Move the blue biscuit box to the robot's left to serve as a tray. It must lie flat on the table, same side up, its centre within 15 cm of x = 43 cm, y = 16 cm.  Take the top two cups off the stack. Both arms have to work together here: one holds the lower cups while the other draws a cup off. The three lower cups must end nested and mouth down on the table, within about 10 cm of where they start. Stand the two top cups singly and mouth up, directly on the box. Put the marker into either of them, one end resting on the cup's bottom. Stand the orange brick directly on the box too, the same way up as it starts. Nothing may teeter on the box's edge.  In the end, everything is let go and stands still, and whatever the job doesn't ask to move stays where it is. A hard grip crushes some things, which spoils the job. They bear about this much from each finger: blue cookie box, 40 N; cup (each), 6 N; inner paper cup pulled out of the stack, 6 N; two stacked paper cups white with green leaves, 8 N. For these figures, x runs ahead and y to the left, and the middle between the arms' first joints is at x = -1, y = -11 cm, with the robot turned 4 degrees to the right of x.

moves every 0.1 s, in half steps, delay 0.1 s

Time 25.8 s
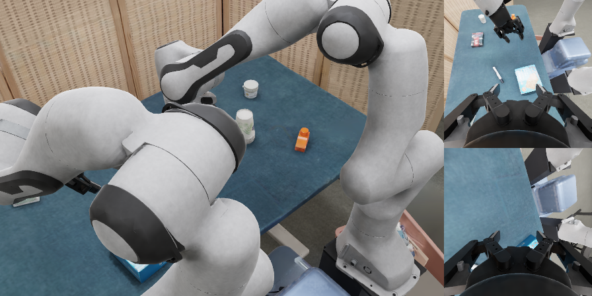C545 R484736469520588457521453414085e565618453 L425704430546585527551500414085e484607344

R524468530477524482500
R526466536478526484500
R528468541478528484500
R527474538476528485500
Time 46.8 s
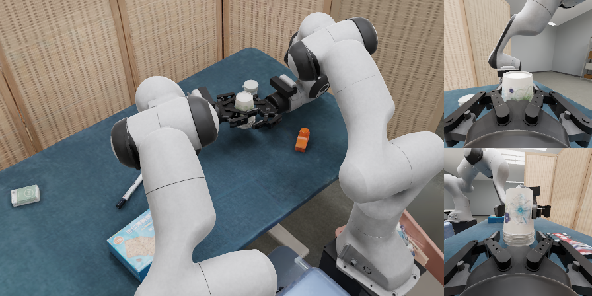C545 R516752532418500443443500582085e567661495 L525739535595500532532500405060e471662423

R492498496e484500495
R489500491
R491502492
R494500494
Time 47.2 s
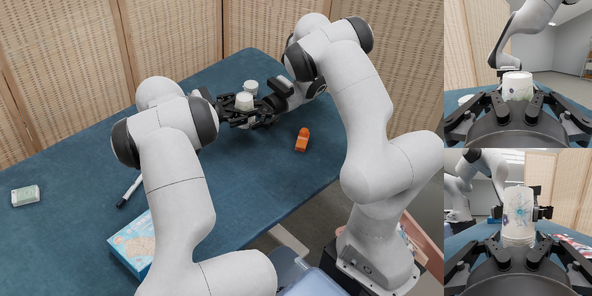C545 R513752530418500443443500582085e565661494 L525739535595500532532500405060e471662423

R494500494
R489498493
R492500496
hold
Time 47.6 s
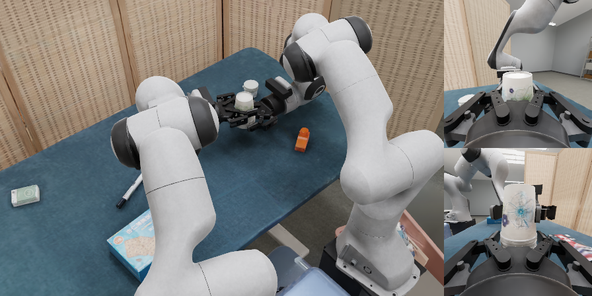C545 R512752529418500443443500582085e564660493 L525739535595500532532500405060e471662423

hold
hold
hold
hold
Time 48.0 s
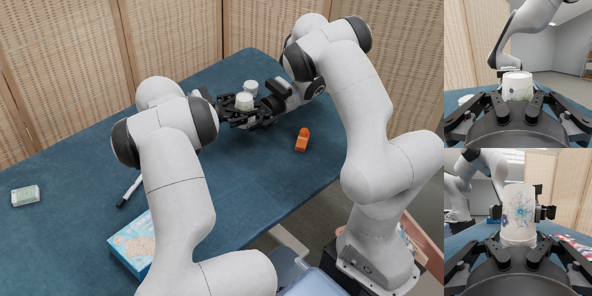C545 R512752529417500444444500583085e564660493 L525739535595500532532500405060e471662423

R500500500500500500485
R500500500500500500485
R500500500500500500489
hold
